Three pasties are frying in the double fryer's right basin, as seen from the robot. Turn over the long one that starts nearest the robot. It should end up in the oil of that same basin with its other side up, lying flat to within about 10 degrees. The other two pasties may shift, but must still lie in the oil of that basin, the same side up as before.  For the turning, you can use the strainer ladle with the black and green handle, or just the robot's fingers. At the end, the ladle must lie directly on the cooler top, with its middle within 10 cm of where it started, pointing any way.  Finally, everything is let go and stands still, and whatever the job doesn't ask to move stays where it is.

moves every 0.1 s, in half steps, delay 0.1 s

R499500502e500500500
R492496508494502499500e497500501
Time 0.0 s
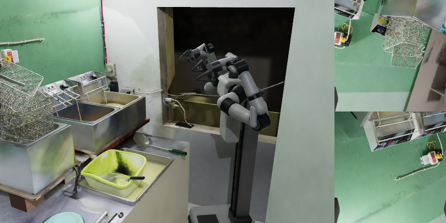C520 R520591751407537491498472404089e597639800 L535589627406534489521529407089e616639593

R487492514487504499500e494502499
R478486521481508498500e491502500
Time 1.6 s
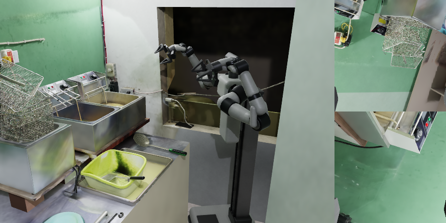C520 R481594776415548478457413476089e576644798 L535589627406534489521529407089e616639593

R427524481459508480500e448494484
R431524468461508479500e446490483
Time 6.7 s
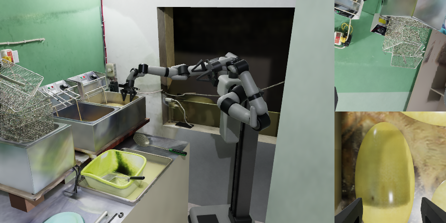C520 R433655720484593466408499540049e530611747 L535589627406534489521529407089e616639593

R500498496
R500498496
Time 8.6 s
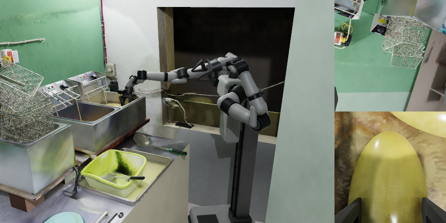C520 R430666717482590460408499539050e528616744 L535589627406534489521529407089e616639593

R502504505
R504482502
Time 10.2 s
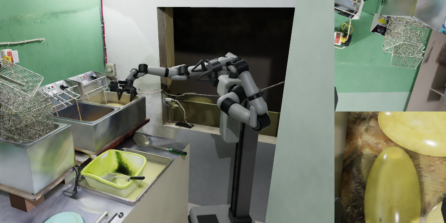C520 R430653716479583448407500536084e530612750 L535589627406534489521529407089e616639593

R491524485502502501500
R483546469506504501500
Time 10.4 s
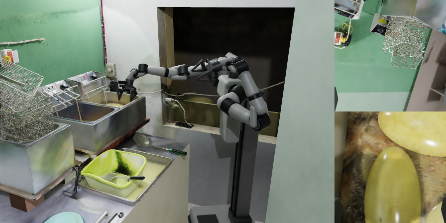C520 R429653716479583448407500537084e530612749 L535589627406534489521529407089e616639593

R482560457506504501500
R489556451
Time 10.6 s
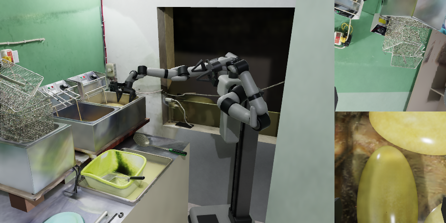C520 R427658715478584451408499539084e529613745 L535589627406534489521529407089e616639593

R491534466502500501500
R495534481
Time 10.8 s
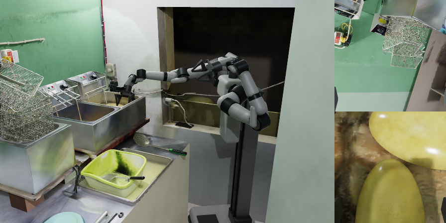C520 R427661711478584451408498539084e528614741 L535589627406534489521529407089e616639593

R497534488
R498534490
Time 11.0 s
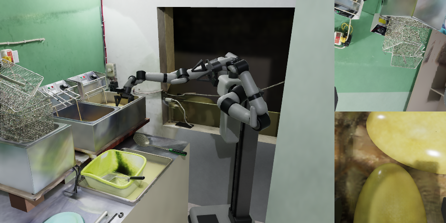C520 R426664710477585452408498540084e527616739 L535589627406534489521529407089e616639593

R501524494
R500518491
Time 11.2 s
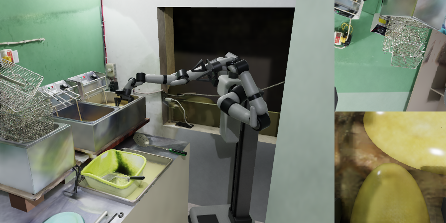C520 R426667709477585452409498540084e527617738 L535589627406534489521529407089e616639593

R498516495
R498518495
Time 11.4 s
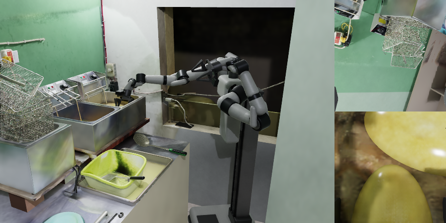C520 R426668709477585452409498540084e527618738 L535589627406534489521529407089e616639593

R499520493
R497518492
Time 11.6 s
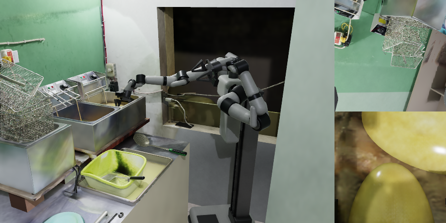C520 R426670709477585452409499541084e527619737 L535589627406534489521529407089e616639593

R498518490
R501512487
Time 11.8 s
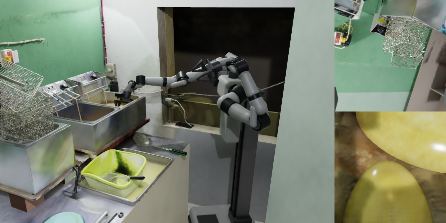C520 R425672710477585453409498541084e527620737 L535589627406534489521529407089e616639593

R504506486498496499492
R504504491500496500492
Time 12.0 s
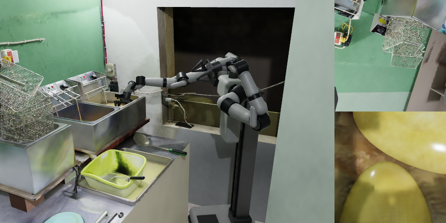C520 R425672709476585453409498541083e527621736 L535589627406534489521529407089e616639593

R502504495500496500485
R502504496500498500485
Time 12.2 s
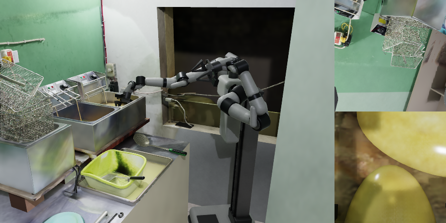C520 R425672709477585452409498540074e527621736 L535589627406534489521529407089e616639593

R502504496500498500485
R502502496500498500485
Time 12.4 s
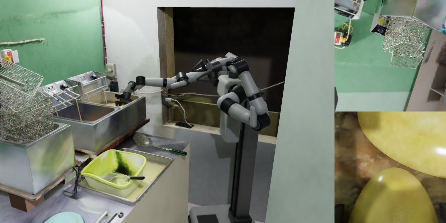C520 R425672708477585452408498540065e527621736 L535589627406534489521529407089e616639593

R501502498500498500485
R501502498500500500485
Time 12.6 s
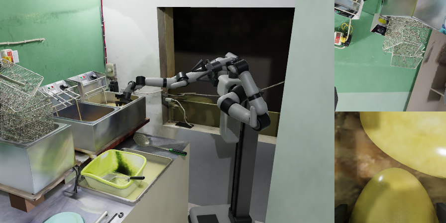C520 R425672708477585452408498540063e527621736 L535589627406534489521529407089e616639593

R501502498500500500492
R501500498500500500492
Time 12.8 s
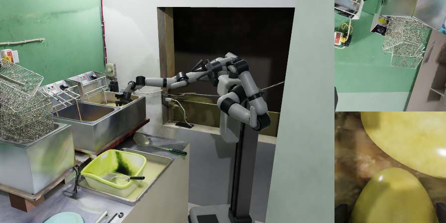C520 R425672708477585452408498540063e527621736 L535589627406534489521529407089e616639593

R500502500500500500492
hold
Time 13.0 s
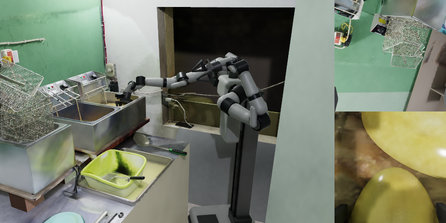C520 R425672708477585452408497539063e527621736 L535589627406534489521529407089e616639593

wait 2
R501478503485502504490
R502456505471502511490
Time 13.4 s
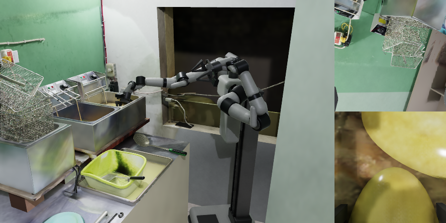C520 R425672707477584450408498539063e527621738 L535589627406534489521529407089e616639593

R500442524468506514490
R492434549469510517490
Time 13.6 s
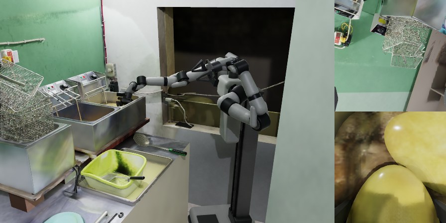C520 R427669703476576440407500537062e528621745 L535589627406534489521529407089e616639593

R491436544469508517490
R498442525467504516490e521544562
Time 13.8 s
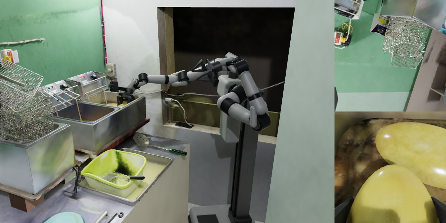C520 R426662708470567432409500541062e530623754 L535589627406534489521529407089e616639593

R499444517467504516490e519548550
R500442515467504516490
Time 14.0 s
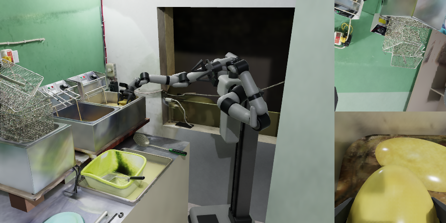C520 R426658709467560427409500541062e532626758 L535589627406534489521529407089e616639593

R503446528471504516490
R505442533473502517490
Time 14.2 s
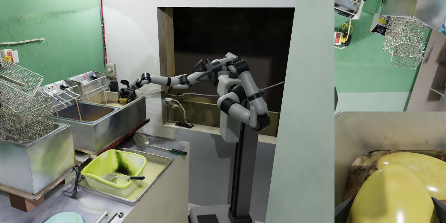C520 R427652710463546419409502542062e534632763 L535589627406534489521529407089e616639593

R509444539484502512490
R513446541493502506490
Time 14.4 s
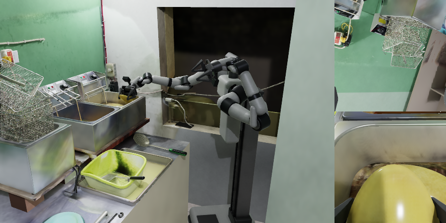C520 R428647712461537416409501542062e536635766 L535589627406534489521529407089e616639593

R515448541512502497490
R513450549528502491490
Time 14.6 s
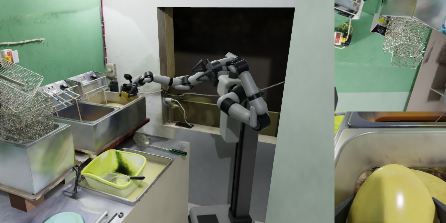C520 R429644714461535415409501542062e537635768 L535589627406534489521529407089e616639593

R515454550538500488490
R515454550536500487490
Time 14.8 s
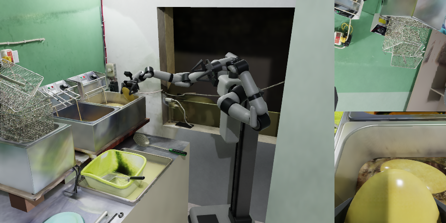C520 R431641719463546419409502542062e537628770 L535589627406534489521529407089e616639593

R516462553537502486490
R516468553536504487490
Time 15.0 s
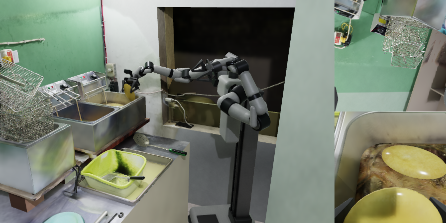C520 R433639722467558425409501541061e537621770 L535589627406534489521529407089e616639593

R507472543523504493490
R507478549523506493490
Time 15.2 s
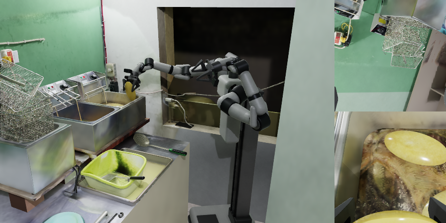C520 R434638723470565431409501540062e537616769 L535589627406534489521529407089e616639593

R509488550528506491490
R506488542525504493490
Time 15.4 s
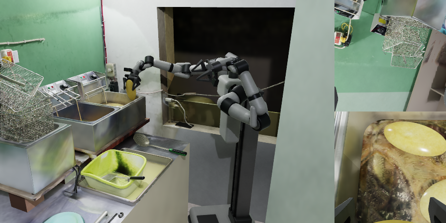C520 R435636726472570434409501541062e537613769 L535589627406534489521529407089e616639593

R500488530511504496490
R497490523504506500490
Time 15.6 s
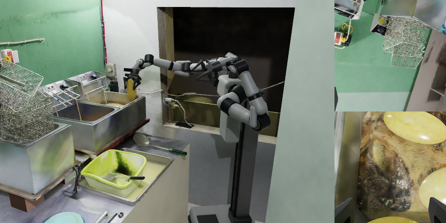C520 R436636728475577441409501540062e537609767 L535589627406534489521529407089e616639593

R494492513490504507490
R490492507479504513490
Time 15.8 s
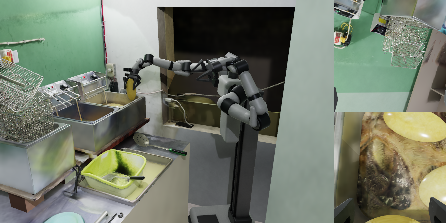C520 R436636728474576441409501541062e537609767 L535589627406534489521529407089e616639593

R493496510483504510490
R495502502483502510490
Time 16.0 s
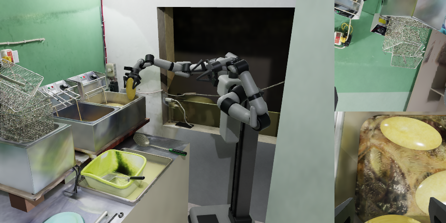C520 R435636729471571436409501543062e538612770 L535589627406534489521529407089e616639593

R493490490476500514490
R494488499484502512490
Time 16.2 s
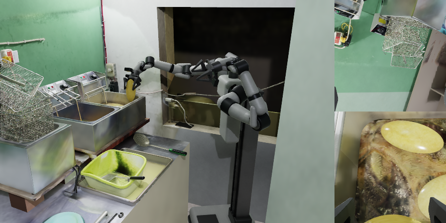C520 R435636728469565431409502542062e538615772 L535589627406534489521529407089e616639593

R493494501484502512490
R492490492476500516490
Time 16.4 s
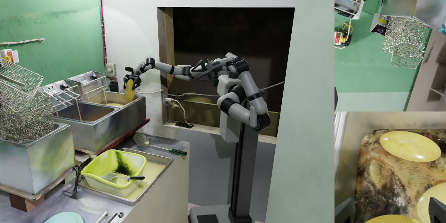C520 R435636727466559427410501543062e539619773 L535589627406534489521529407089e616639593

R495490496482500512490
R498498504494502504490
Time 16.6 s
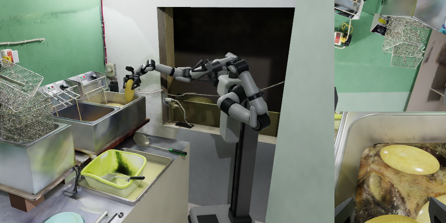C520 R434635726464553423409500542062e539622774 L535589627406534489521529407089e616639593

R498492505
R497480503
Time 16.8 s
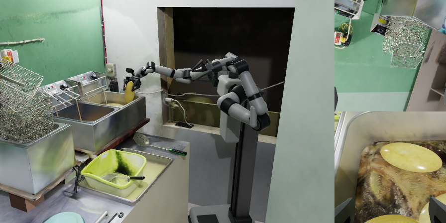C520 R434638726464551422410502543062e540624775 L535589627406534489521529407089e616639593

R498480504
R498480504
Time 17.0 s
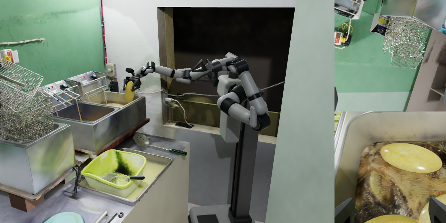C520 R434638726464550422410502543062e540624775 L535589627406534489521529407089e616639593

R498482504
R497490501
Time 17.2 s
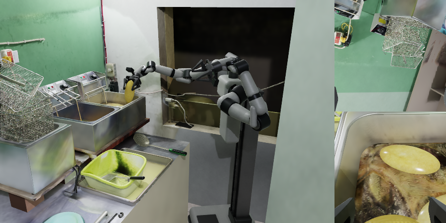C520 R434636727463550422410501543062e540624775 L535589627406534489521529407089e616639593

hold
hold
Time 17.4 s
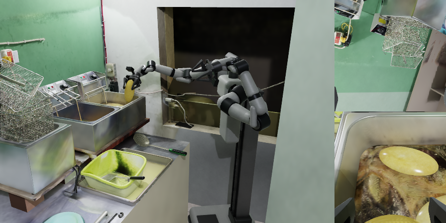C520 R434635727463550422410501543062e540624775 L535589627406534489521529407089e616639593

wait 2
R495512472499492502490
R492522444497484501490
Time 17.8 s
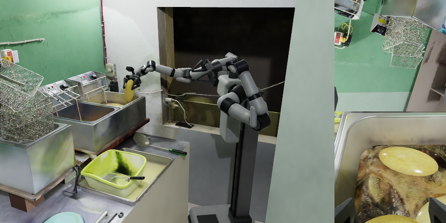C520 R433635727463550422410500543062e540624774 L535589627406534489521529407089e616639593

R495524441496482498490
R499526432495480498490
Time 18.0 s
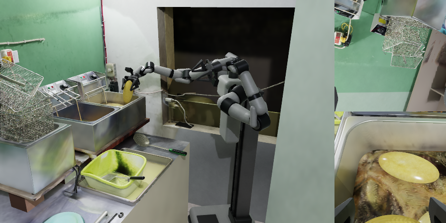C520 R432636724464549420409499541062e538624773 L535589627406534489521529407089e616639593

R495522432496480500490
R498518440496482500490
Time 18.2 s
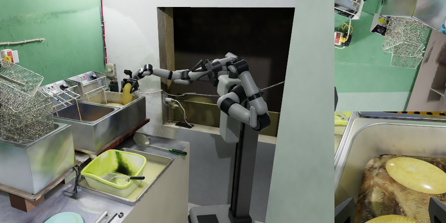C520 R431639717470548417406499534062e536625768 L535589627406534489521529407089e616639593

R499518434496480500490
R496524430496478500490
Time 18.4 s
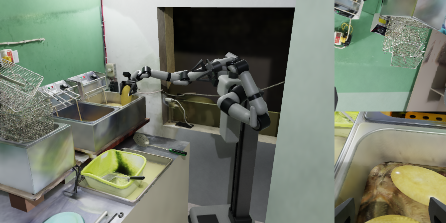C520 R431641711475546415404499528062e533625763 L535589627406534489521529407089e616639593

R499518438495482498490
R505524450496488498490
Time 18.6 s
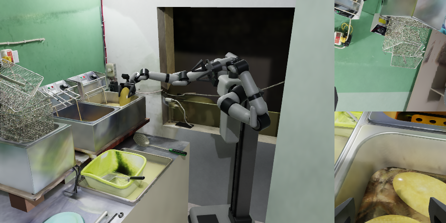C520 R429643708478546414403499524062e531624758 L535589627406534489521529407089e616639593

R500528470498492499490
R500536489
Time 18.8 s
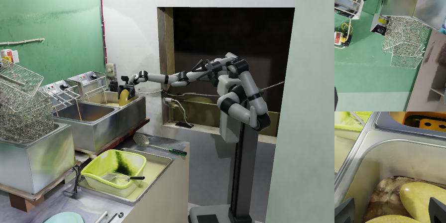C520 R429646702482544412402499520062e530624753 L535589627406534489521529407089e616639593

R506542496
R507524494
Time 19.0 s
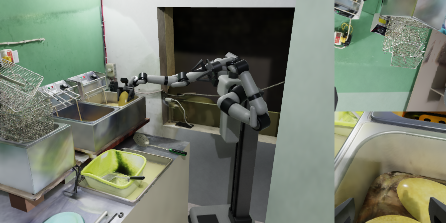C520 R429649702482544412402499520062e529625752 L535589627406534489521529407089e616639593

R508514501
R509512510
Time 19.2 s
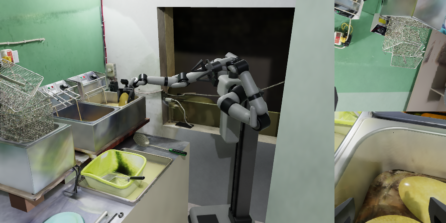C520 R429651702482544412402499519062e529625752 L535589627406534489521529407089e616639593

R509512515
R508512512
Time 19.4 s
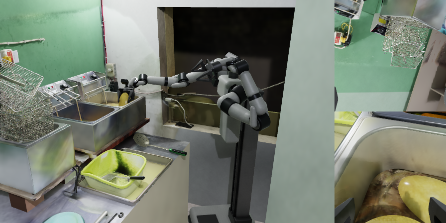C520 R429651703482544412402499519062e529626752 L535589627406534489521529407089e616639593

R509514510
R510516511
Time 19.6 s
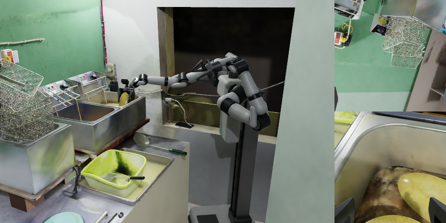C520 R429651704482544412402499519062e530626753 L535589627406534489521529407089e616639593

R511518516
R508518517
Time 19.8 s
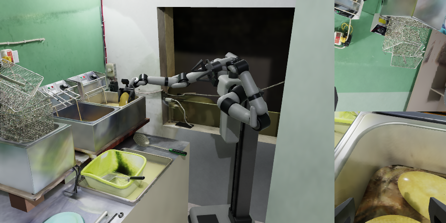C520 R429651705482543412402499519062e530626753 L535589627406534489521529407089e616639593

R508520512
R508516506502498496519
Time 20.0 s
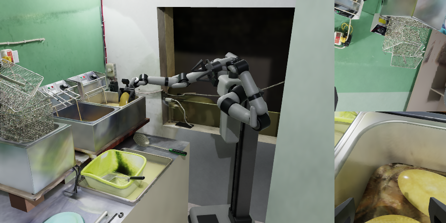C520 R430651706482543412402498519062e530627754 L535589627406534489521529407089e616639593

R508516506502498496519
R507516505502500496515
